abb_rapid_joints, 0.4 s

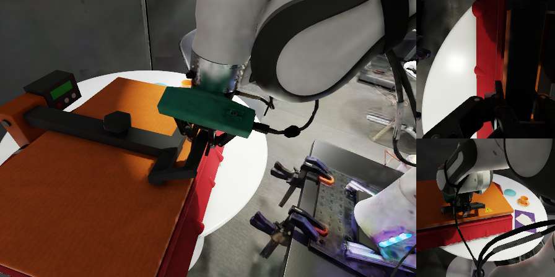R joints -17 -3 36 -141 2 143 94, 468 158 194, 7 1 -100, 97 24 7, 26. Camera 327 446 526, 29 -67 -69, -87 -48 10
MoveAbsJ [-16.7,-2.8,35.6,-140.8,1.5,143.1,94.4], vmax, fine, tool0;
g_MoveTo 25.8;

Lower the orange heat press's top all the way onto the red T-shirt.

MoveAbsJ [-16.6,0.1,35.7,-142.5,-0.8,146.9,96.4], vmax, fine, tool0;
g_MoveTo 0.0;
